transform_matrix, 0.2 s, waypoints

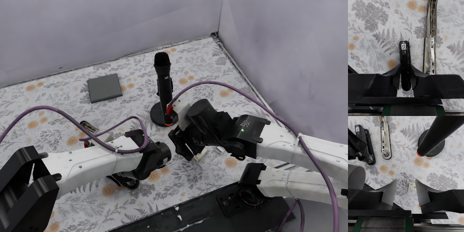R 193 -156 101, 59 42 -69, 58 -82 0, 55. L 202 66 52, 57 51 -65, 65 -76 -2, 27. Camera -124 -19 729, 55 -19 -82, -34 -94 -1
right matrix: 0.561 0.576 0.594 0.193 0.393 -0.818 0.421 -0.156 0.728 -0.003 -0.685 0.101; gripper: 0.055
left matrix: 0.501 0.652 0.569 0.202 0.412 -0.758 0.506 0.066 0.761 -0.019 -0.649 0.052; gripper: 0.027

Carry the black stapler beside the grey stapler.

right matrix: 0.561 0.580 0.590 0.193 0.399 -0.815 0.421 -0.157 0.725 -0.001 -0.689 0.102; gripper: 0.056
left matrix: 0.493 0.650 0.578 0.205 0.417 -0.760 0.499 0.066 0.763 -0.005 -0.646 0.057; gripper: 0.000
